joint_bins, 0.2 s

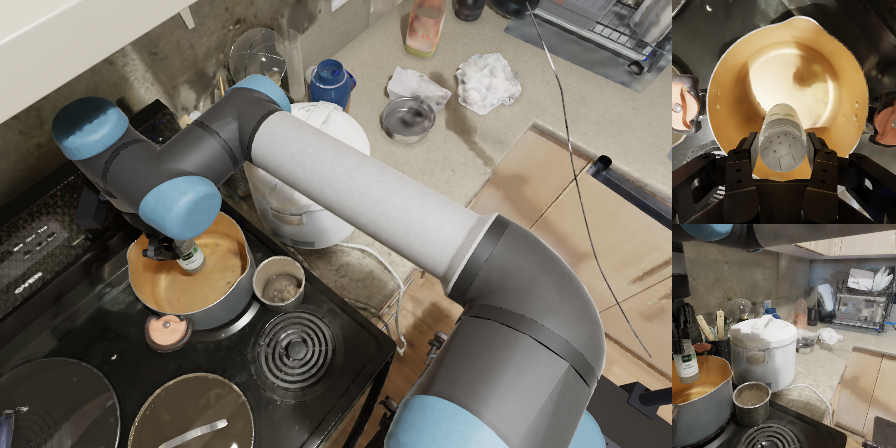R joints -177 -64 69 -94 -90 -39, 667 166 225, 0 0 -100, 66 -75 0, 42. Camera 256 231 874, 30 -36 -88, -77 -64 0

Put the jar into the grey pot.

128 132 149 103 128 128 7
